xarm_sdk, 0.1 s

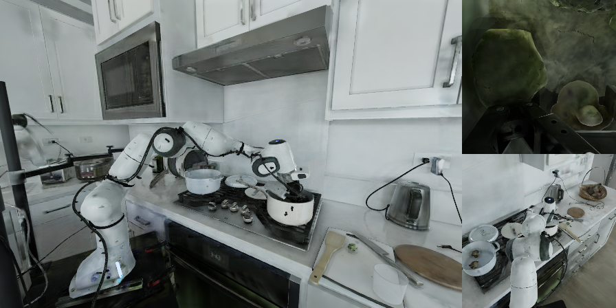R 727 -374 74, 35 -12 -93, 25 97 -3, 63. Camera 61 -819 459, 54 83 -16, 84 -55 -1
arm.set_servo_cartesian([727.0, -374.2, 73.9, -178.1, 21.5, 165.9])
arm.set_gripper_position(612)

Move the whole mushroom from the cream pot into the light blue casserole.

arm.set_servo_cartesian([729.1, -370.4, 73.6, -178.2, 21.6, 165.9])
